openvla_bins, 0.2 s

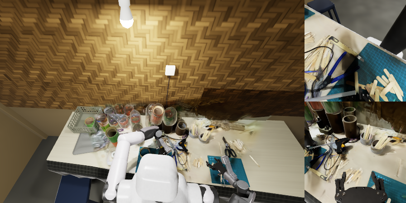R 461 463 1007, -29 -20 94, 94 -23 25, 70. L 116 501 1182, 30 90 31, -86 40 -33, 9. Camera 1240, 0 -64 -77

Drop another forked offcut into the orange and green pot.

128 128 128 128 128 128 255 128 128 128 128 128 128 0
